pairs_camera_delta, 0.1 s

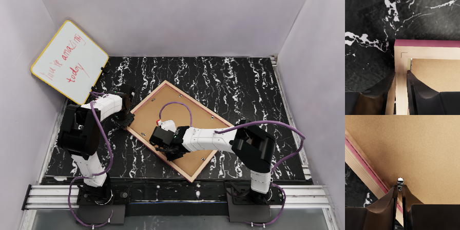R 1 175 980, -13 20 97, 93 -32 19, 7. L -220 50 1058, -27 32 91, 63 -65 42, 15. Camera 957, 0 -51 -86

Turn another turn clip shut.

R: position x=-4 y=+3 z=+1 rotation rx=-0.4 ry=-8.4 rz=-14.0 grip=-6 | L: position x=-5 y=-2 z=+0 rotation rx=+1.0 ry=-0.6 rz=+1.1 grip=-15
